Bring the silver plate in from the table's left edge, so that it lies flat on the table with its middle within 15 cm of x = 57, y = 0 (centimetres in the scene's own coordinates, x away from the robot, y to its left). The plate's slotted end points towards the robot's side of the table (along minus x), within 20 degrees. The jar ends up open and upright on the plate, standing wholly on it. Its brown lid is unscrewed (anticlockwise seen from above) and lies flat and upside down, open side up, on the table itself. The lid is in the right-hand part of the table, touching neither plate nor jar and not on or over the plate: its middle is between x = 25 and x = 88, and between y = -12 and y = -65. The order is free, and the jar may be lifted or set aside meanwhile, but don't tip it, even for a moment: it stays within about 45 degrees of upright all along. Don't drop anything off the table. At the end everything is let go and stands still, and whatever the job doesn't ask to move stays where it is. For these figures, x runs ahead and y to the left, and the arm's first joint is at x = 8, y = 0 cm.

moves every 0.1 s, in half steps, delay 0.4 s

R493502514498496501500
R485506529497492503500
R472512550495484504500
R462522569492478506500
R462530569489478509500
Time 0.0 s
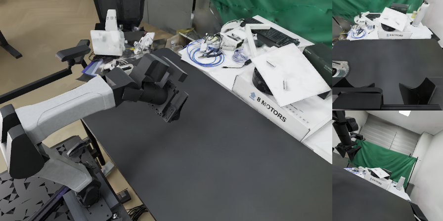C550 R500647368559568544560500420074

R462532569488480510500
R462532569488480510500
R460530573488480510500
R470528551489486509500
R469530553491486508500
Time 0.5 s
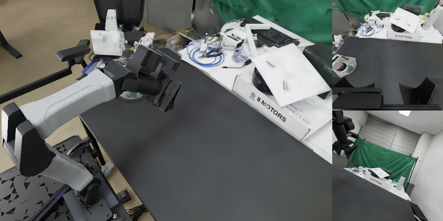C550 R494648379551569551571500429074

R464530559489484509500
R456532572486478509500
R464532554488484508500
R466532552491484508500
R462532561491482508500
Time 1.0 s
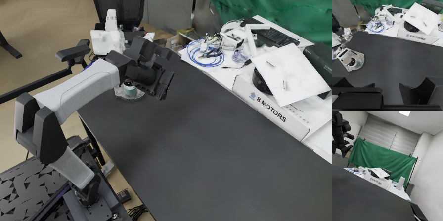C550 R487650393541573554580499440074

R454536573491478508500
R460536555490482506500
R461540554492484506500
R459540560494484505500
R453544574495482504500
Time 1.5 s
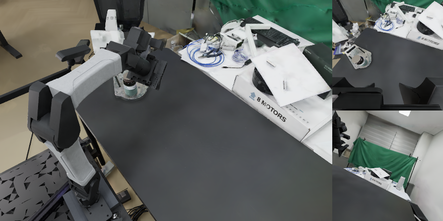C550 R481653406532576557587499451074

R460540558495486504500
R461542556495488504500
R462540561500488503500
R455544574501486502500
R460546552495488504500
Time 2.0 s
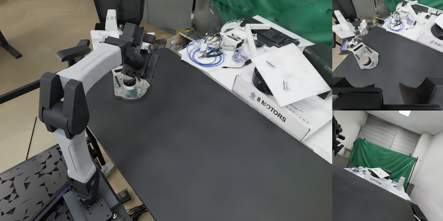C550 R473657418525577559592500461074

R460548555495488504500
R461546562497488503500
R453548574500486503500
R457548555497488503500
R462548548495490504500
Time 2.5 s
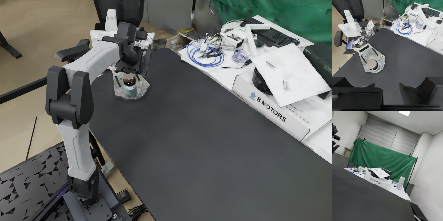C550 R467661430520575562595500469074

R467544544495490504500
R468540546497490503500
R465542540497490503500
R469540534494490502500
R474538525494492502500
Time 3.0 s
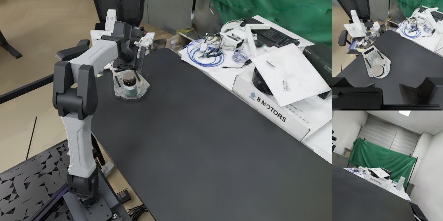C550 R461665442516574565597500476074

R477538519494492502500
R479540515494492502500
R479538518494492502500
R477538519494492502500
R477538519494492502500
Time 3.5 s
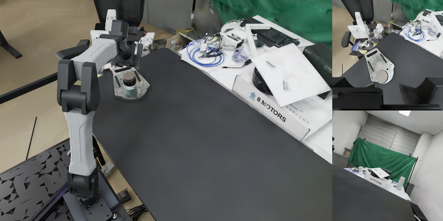C550 R458667449514572567598500480074

R478538514493492501500
R482536510493494501500
R484536506493494501500
R487534503493494501500
R488534502493496501500
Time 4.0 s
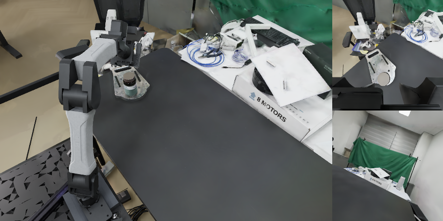C550 R456668452513572568598500481074

R487534503493496501500
R488530502493496501500
R493520501
R497506500
hold
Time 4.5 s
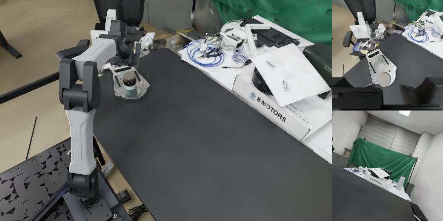C550 R455670453512573568598500482074

R500496500
hold
hold
hold
hold
R498512501494500502500
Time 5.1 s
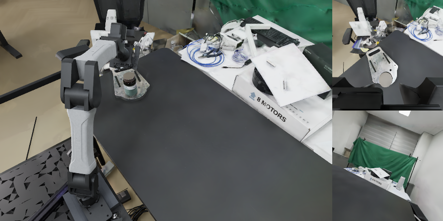C550 R454673453511574566599500484074

R495522504487498503500
R496540511484498503500
R495552512481498503500
R495548510484498503500
R496538511491500502500
R498526513
R499518508
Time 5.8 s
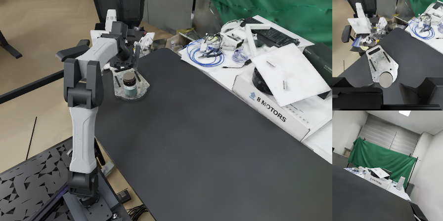C550 R454675454509578561599500484074

R499520508
R499522511
R499526511
R499524508
R499522508
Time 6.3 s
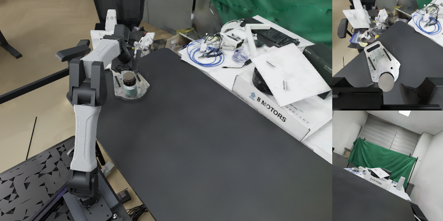C550 R453681455508582557599501485074

R499520508
R499518508
R500514506
R498510504
R498508504
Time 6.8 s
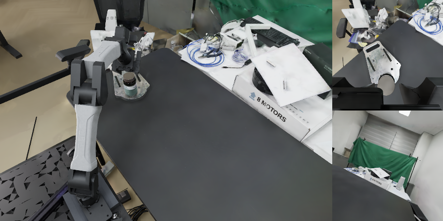C550 R454684457508582557599501485074

R498508504
R498508504
R498508501
R500508500
R500506500
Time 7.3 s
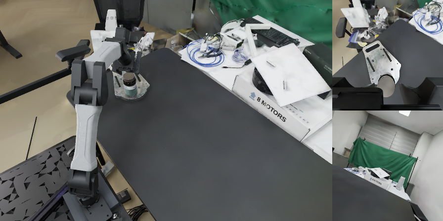C550 R454685457508582557599501485074

hold
hold
hold
R502502499500500500460
R502502499500500500460
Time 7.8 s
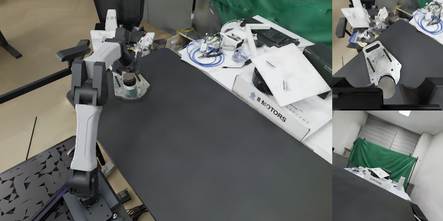C550 R453686458508582557599501485074

R500502497499500498460
R502502496499500498460
R502502496499500498460
R502502496497500500460
R500504497
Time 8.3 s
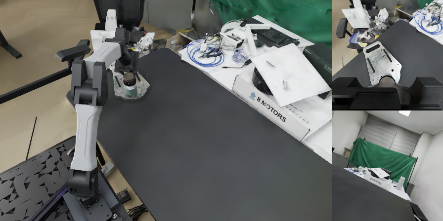C550 R453686458508581558599501485050

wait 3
R503494495
R504484492
R510464484500502500490
R519446476
R533436456504506499490
R543426440507508499490
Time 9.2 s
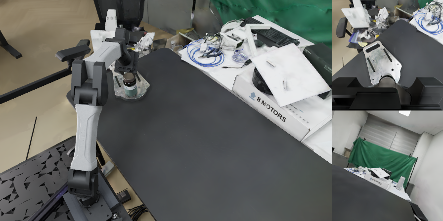C550 R453686457508582557599501485050

R547424444512508498490
R554424444513508497490
R553426442517506496490
R553428432517506496490
R541430450517504496490
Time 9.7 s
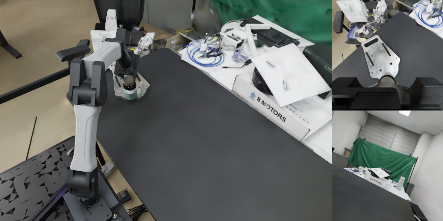C550 R455685449508586551599501483050

R541432450517504496490
R543436445517504496490
R547440432516504497490
R544440447515502496490
R545442448516502494490
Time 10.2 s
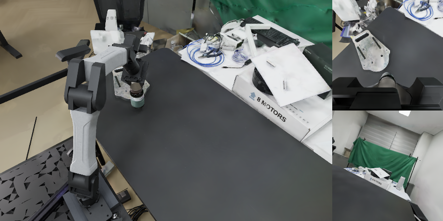C550 R464683436512586550597500476050

R543444443516502494490
R543448430515504496490
R540448445516502494490
R543448448518502493490
R543450443516502494490
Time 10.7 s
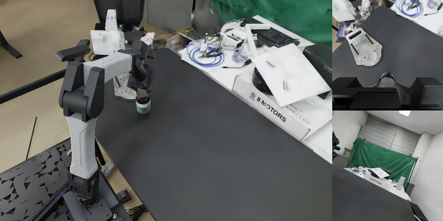C550 R472682424514586550596501472050

R546454430515502496490
R539454446515502493490
R537456445514502491490
R539458441515502493490
R541458434513502494490
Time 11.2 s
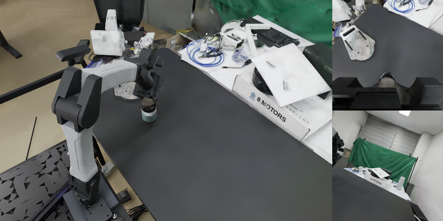C550 R480681411516585550594502467050

R540458445514502491490
R537460445514500491490
R535462439512500492490
R538464431512500492490
R533464443511500491490
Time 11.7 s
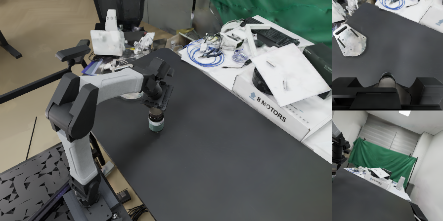C550 R489680398519585549592502461050

R532466442511500491490
R534468438509500492490
R536468428510500494490
R532468442511500491490
R532466444509498489490
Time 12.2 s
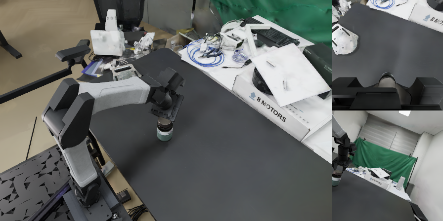C550 R497679385521584549590502457050

R532466442509498489490
R537466432509500489490
R534466445510500487490
R534468445510498487490
R536470443509498489490
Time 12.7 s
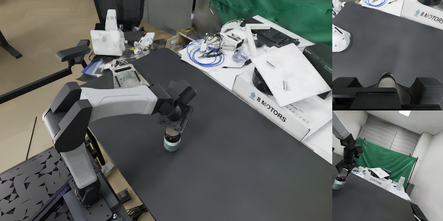C550 R504679372522585548588504453050

R541472434509500489490
R538472449508500488490
R543480455507498486490
R548490452508498488490
R554496444508500488490
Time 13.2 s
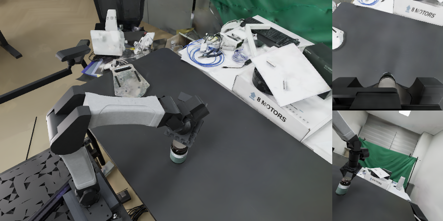C550 R511680358524585548586505449050

R549486453507500486490
R553486458507498484490
R554488462507498484490
R553492463507498484490
R545488470506498485490
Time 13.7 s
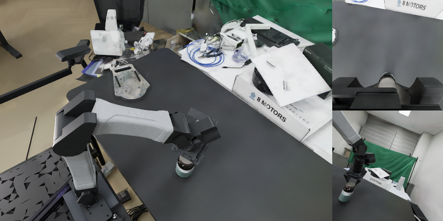C550 R516684345525585547583506444050

R540488479504498483490
R539486488506498482490
R537488487507498484490
R527490488505498488490
R522492492505498488490
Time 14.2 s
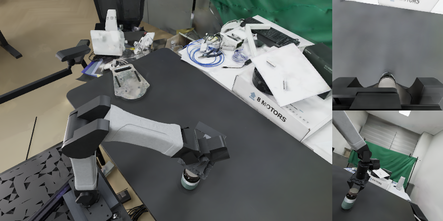C550 R521688337526585547582506443050

R517494496504498489490
R513502497504498492490
R507504496503498495490
R505508496503500495490
R502512493
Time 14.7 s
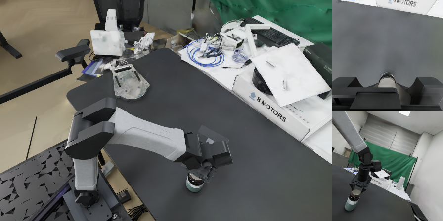C550 R525690335529583548582504443050

R498512494
R492512494
R491512492
R491512492
R491512492
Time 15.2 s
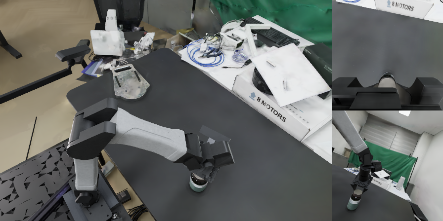C550 R527690336532581548583501444050

R491512492
R489512491
R489510491
R489510491
R489510491497500503525
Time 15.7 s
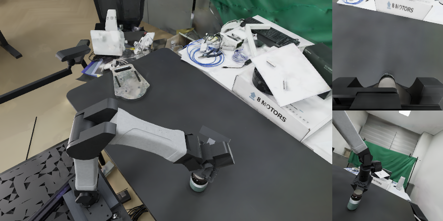C550 R528690336533580550583501444050

R489510491497500503525
R489510491497500503524
R499502493
R505496496
R503496497
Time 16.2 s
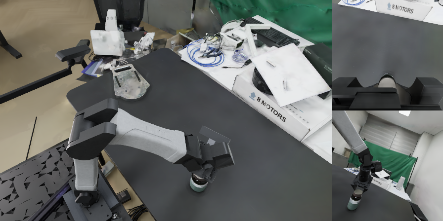C550 R527691336532580550583502444060

R503494497
R504486499
R503476500
R506460500500506500500
R514442501499510498500
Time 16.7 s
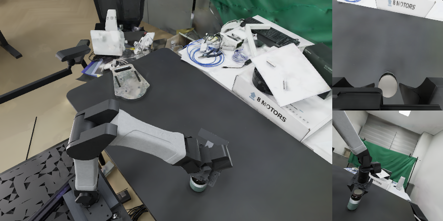C550 R526692335531581549583502444075

R525434502497522500500
R531434505496532501500
R528444505494542505500
R523454509493546511500
R519460510495548512500
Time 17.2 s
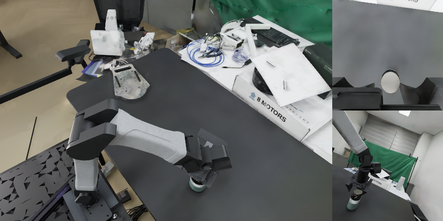C550 R523691334526584547581507442075

R521468509494550515500
R518476509494552518500
R517480511493552519500
R517478511493552516500
R519478513492552515500
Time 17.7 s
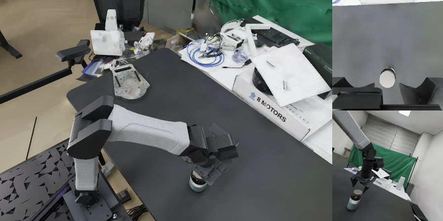C550 R525685333529589536565509424075

R520478512492552515500
R520478514493552514500
R520478514493554514500
R520478514493554514500
R521480516493552514500
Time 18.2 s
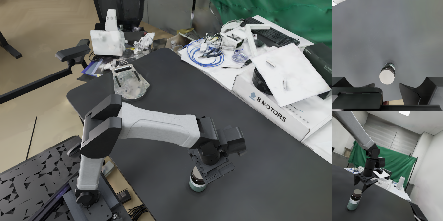C550 R524683333522595522538512408075

R521482516493552514500
R520482517493552514500
R521482519492552512500
R521482519493550511500
R523484518494548508500
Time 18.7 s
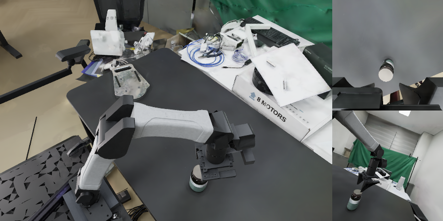C550 R524681332511599510507509401075

R520486517494538505500
R519488516496530501500
R519492516497520497500
R517492514499512496500
R514492514502508496500
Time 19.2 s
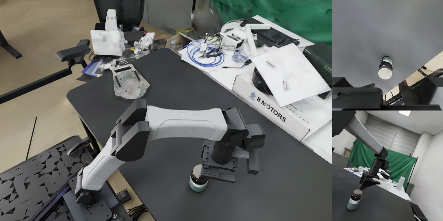C550 R525679333499600502478502403075

R514492514502506496500
R513492512502504496500
R510494512
R503498510
R501500507
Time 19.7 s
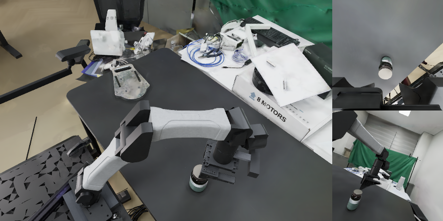C550 R526678333497600500469499405075

R500500506
hold
hold
hold
hold
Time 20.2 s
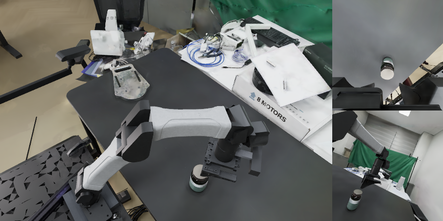C550 R527677334499600500467500406075

R500512500
R497522500
R494540500
R486552499
R482546497
R483538499
R486532499
R486528499
R485524497
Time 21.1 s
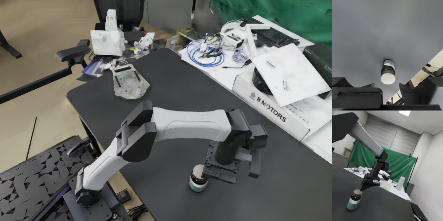C550 R528683335500600501467501406075

R487524498
R487524498
R486522499
R485522497
R486524499
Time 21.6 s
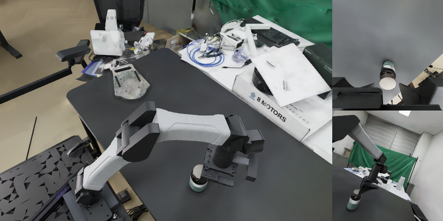C550 R528688335500600501467500405075

R485520497
R485516497
R487514498
R487512498
R487512498
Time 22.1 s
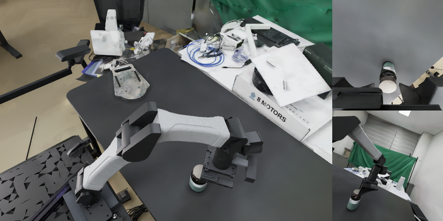C550 R528690335500600501467501405075

R487512498
R490508498
R494504500
hold
hold
hold
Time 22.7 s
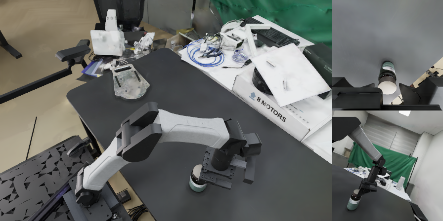C550 R527692335499600500467500405075

hold
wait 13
R500498500499500498460
R500498500499500498460
R500496500499500498460
R499496498500500500460
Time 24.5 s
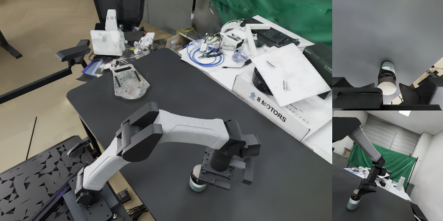C550 R526692334498600500467500405075

R500496500500500500460
R500496500500500500460
R500496500
R500496500
hold
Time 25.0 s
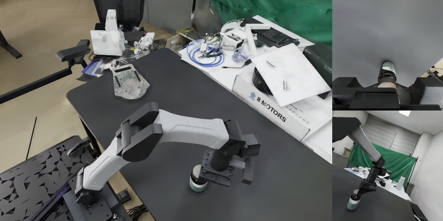C550 R526693335498600500468500405051

R500496500
R502496499
R503496500
R503496500
R503496500
R503498500
R503496500
R503496500
R503498500
R503498500
R503498500
R503496500
R503498500
R503498500
R503498500
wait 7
R497510497498500501490
R493522495497500505490
R486530493495500510490
R484538490495500512490
R485538492495496512490
R485536492496492511490
R485536492496482511490
R484536493496470511490
R485536494498460513490
R486536496499452511490
R489536496499446511490
R490536495499444511490
R492536496499442511490
R492536496502442512490
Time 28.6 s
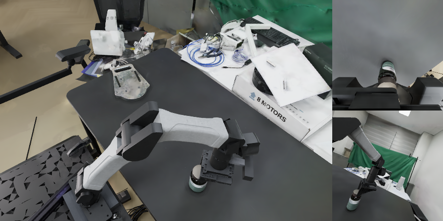C550 R526693335498600500480500402051

R492536496502442512490
R492536496502442512490
R492536496502442512490
R492538499502442512490
R489538499502442512490
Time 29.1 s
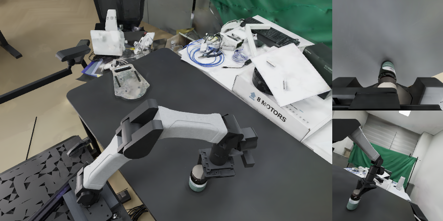C550 R526692335499600500512500401051

R487538500500442513490
R484538500502442514490
R483538499502442514490
R482538497503442513490
R480538498503442513490
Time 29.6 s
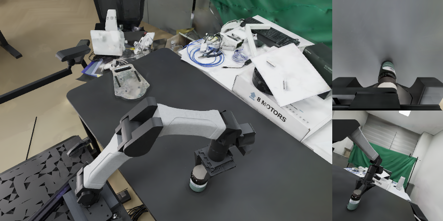C550 R526692334498600500544501410051

R477538498503442513490
R477538498503442513490
R477540498503442513490
R477540498504442515490
R476540499504442515490
